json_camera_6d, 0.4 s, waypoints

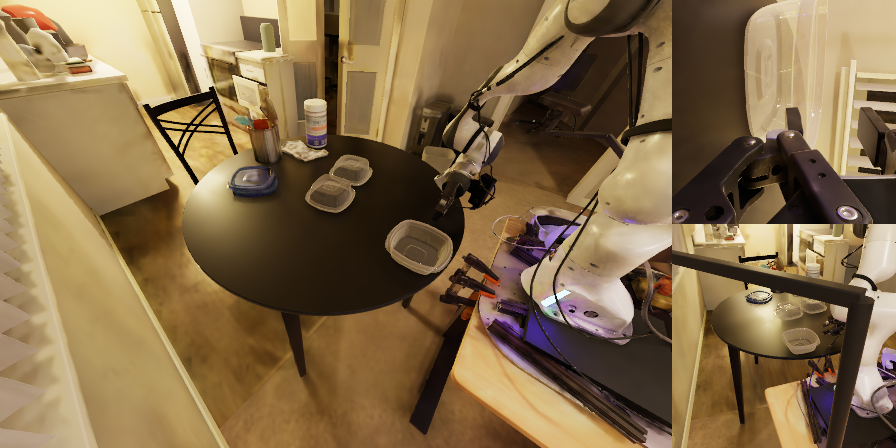R 319 -33 734, -60 69 -40, -12 -57 -81, 40. Camera 555, 2 -72 -69
{"arm": {"position": [0.319, -0.033, 0.734], "rotation": [0.789, 0.444, -0.425, -0.119, -0.568, -0.815], "gripper": 0.040}}

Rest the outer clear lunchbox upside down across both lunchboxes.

{"arm": {"position": [0.296, 0.001, 0.720], "rotation": [0.785, 0.440, -0.436, -0.126, -0.575, -0.808], "gripper": 0.040}}
